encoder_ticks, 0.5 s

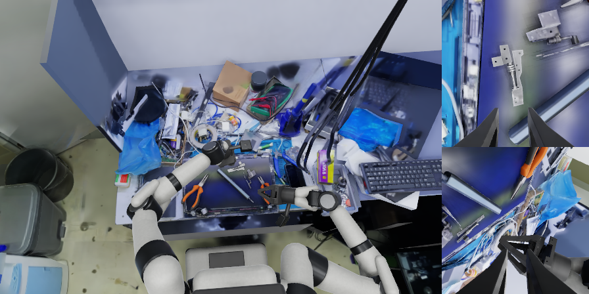R joints 38 74 38 -143 -56 -52 -3, 315 -133 160, 30 79 -53, -19 59 78, 15. L joints -45 17 -57 -89 -3 55 -62, 467 -34 88, -7 -32 -94, -99 -11 11, 23. Camera 53 25 1246, 38 -2 -92, -6 -100 -1
2486,2892,2480,426,1406,1454,2013,15,1530,2239,1403,1039,2013,2676,1346,23

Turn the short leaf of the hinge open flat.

2486,2892,2480,426,1406,1454,2013,16,1528,2241,1404,1037,2015,2677,1344,25
